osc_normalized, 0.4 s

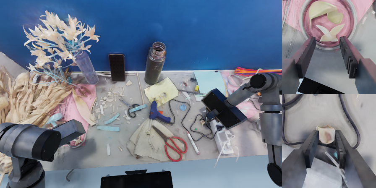R 430 -349 19, -17 12 -98, 91 40 -11, 21. L 372 274 60, 7 4 -100, 47 -88 -1, 30. Camera 306 22 622, 43 -8 -90, -7 -100 6

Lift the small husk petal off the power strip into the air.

[-0.004, 0.002, 0.142, 0.000, 0.001, 0.008, 1.00, 0.000, 0.000, 0.000, 0.000, 0.000, 0.000, 0.36]
